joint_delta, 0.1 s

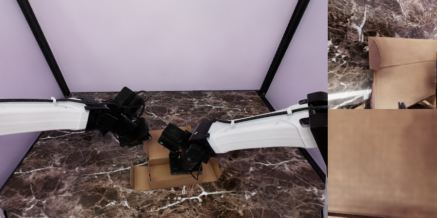R joints 64 115 76 -36 11 52, 240 -52 16, 29 13 -95, 11 -99 -10, 0. L joints -46 103 73 -29 1 -58, 307 73 100, 35 -40 -85, 12 -88 46, 28. Camera -87 1 580, 76 0 -65, 0 -100 -1

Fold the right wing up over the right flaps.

R498509503488486496500 L493513530481511496501
